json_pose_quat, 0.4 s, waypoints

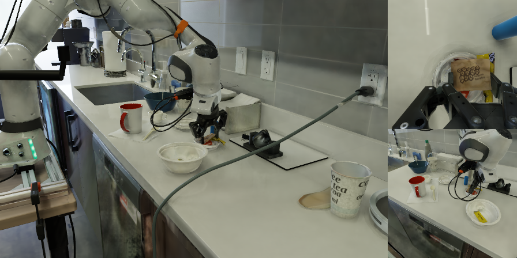R 564 -295 30, 23 28 -93, 97 -6 22, 57. Camera -41 -1238 451, 47 82 -33, 87 -50 0
{"arm": {"position": [0.564, -0.295, 0.030], "rotation": [0.022, -0.703, -0.687, -0.183], "gripper": 0.057}}

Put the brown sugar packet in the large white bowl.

{"arm": {"position": [0.532, -0.317, 0.079], "rotation": [0.035, -0.705, -0.689, -0.167], "gripper": 0.017}}
